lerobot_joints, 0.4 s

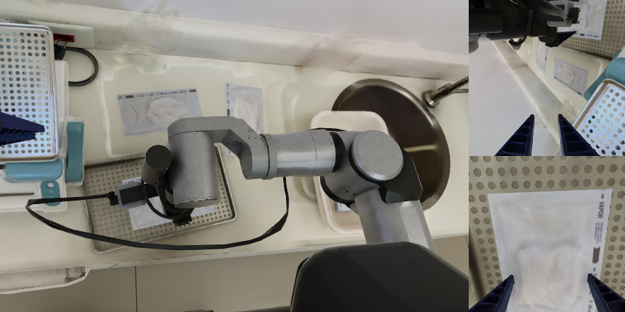R joints -95 -19 77 -90 -83 87 -98, 300 56 22, -1 0 -100, 98 18 -1, 76. L joints -19 66 25 -89 122 99 -117, 352 287 243, 15 -85 -51, -9 50 -86, 27. Camera 142 222 852, 26 -35 -90, -9 -94 34
{"right_j1.pos": -94.9, "right_j2.pos": -19.2, "right_j3.pos": 76.8, "right_j4.pos": -89.9, "right_j5.pos": -83.2, "right_j6.pos": 86.7, "right_j7.pos": -97.6, "right_grip.pos": 74, "left_j1.pos": -18.5, "left_j2.pos": 66.1, "left_j3.pos": 24.7, "left_j4.pos": -88.7, "left_j5.pos": 122.4, "left_j6.pos": 98.8, "left_j7.pos": -117.4, "left_grip.pos": 26}

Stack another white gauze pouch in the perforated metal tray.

{"right_j1.pos": -96.7, "right_j2.pos": -21.4, "right_j3.pos": 74.8, "right_j4.pos": -91.3, "right_j5.pos": -85.6, "right_j6.pos": 88.7, "right_j7.pos": -97.9, "right_grip.pos": 75, "left_j1.pos": -18.5, "left_j2.pos": 66.1, "left_j3.pos": 24.7, "left_j4.pos": -88.7, "left_j5.pos": 122.4, "left_j6.pos": 98.8, "left_j7.pos": -117.4, "left_grip.pos": 27}
